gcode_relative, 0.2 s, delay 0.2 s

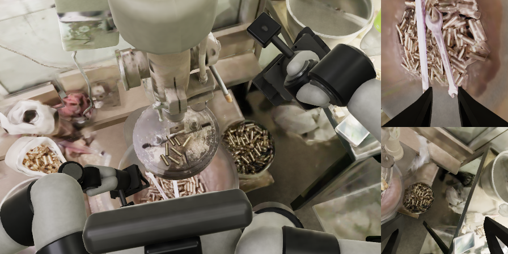R 286 -257 619, 60 -2 -80, 47 -80 37, 89. L 239 74 161, 1 -51 -86, -8 86 -51, 28. Camera -78 -10 1203, 42 -8 -91, -19 -98 0

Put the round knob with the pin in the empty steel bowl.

T1 G91 G1 X0.0 Y0.0 Z0.0 A0.0 B0.0 C0.0 S88.8
T2 G91 G1 X11.6 Y12.0 Z34.2 A-1.6 B6.0 C4.9 S24.8
